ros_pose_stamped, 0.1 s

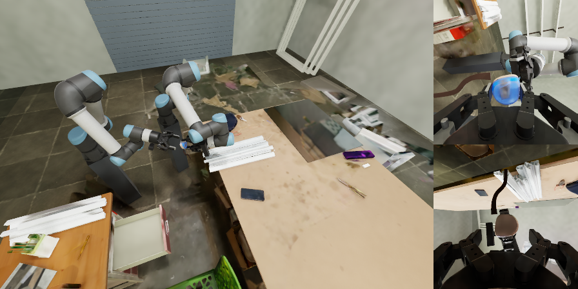R 475 159 550, 68 69 -26, -71 70 -1, 84. L 510 197 538, -67 -70 -26, -27 -9 96, 46. Camera 1158 -75 1336, -50 41 -76, 63 78 0
right_pose: {position: {x: 0.4745, y: 0.1595, z: 0.5503}, orientation: {x: -0.310, y: 0.730, z: 0.234, w: 0.563}}
right_gripper: {position: 0.0843}
left_pose: {position: {x: 0.5095, y: 0.1971, z: 0.5380}, orientation: {x: 0.713, y: -0.345, z: -0.188, w: 0.580}}
left_gripper: {position: 0.0456}

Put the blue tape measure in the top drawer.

right_pose: {position: {x: 0.4988, y: 0.1868, z: 0.5392}, orientation: {x: -0.311, y: 0.732, z: 0.233, w: 0.561}}
right_gripper: {position: 0.0693}
left_pose: {position: {x: 0.5095, y: 0.1972, z: 0.5379}, orientation: {x: 0.713, y: -0.346, z: -0.188, w: 0.580}}
left_gripper: {position: 0.0057}
